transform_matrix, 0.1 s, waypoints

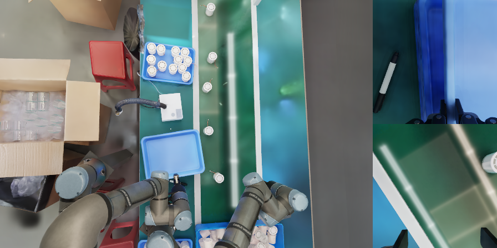R 506 -529 216, 0 0 -100, -17 99 0, 87. L 243 -140 168, 29 28 -91, 62 68 40, 13. Camera 377 51 1242, 12 -5 -99, 62 -78 12
right matrix: -0.986 -0.165 -0.001 0.506 -0.165 0.986 0.001 -0.529 0.001 0.001 -1.000 0.216; gripper: 0.087
left matrix: -0.733 0.616 0.289 0.243 0.680 0.676 0.283 -0.140 -0.021 0.404 -0.915 0.168; gripper: 0.013

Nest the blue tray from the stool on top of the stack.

right matrix: -0.986 -0.166 -0.001 0.506 -0.166 0.986 0.003 -0.529 0.001 0.003 -1.000 0.216
left matrix: -0.736 0.616 0.281 0.243 0.677 0.678 0.287 -0.136 -0.014 0.402 -0.916 0.144; gripper: 0.000
